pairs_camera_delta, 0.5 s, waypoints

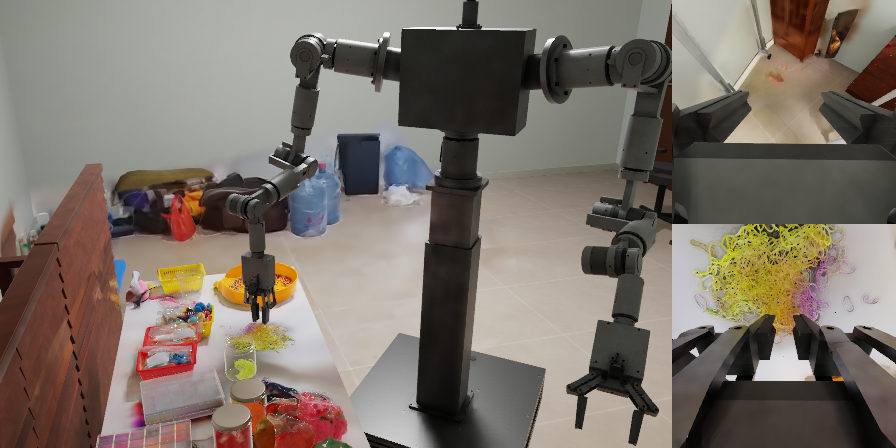R -228 283 1793, 0 94 35, -92 -14 36, 21. L 474 372 1042, -34 86 -39, -89 -16 44, 74. Base. Camera 930, 0 -94 -34

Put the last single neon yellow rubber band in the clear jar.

R: position x=+1 y=+7 z=+2 rotation rx=-0.2 ry=+0.1 rz=+0.0 grip=+7 | L: rotation rx=+0.0 ry=-0.1 rz=+0.0 | base forward=+0 left=+0 turn_left=+0.0
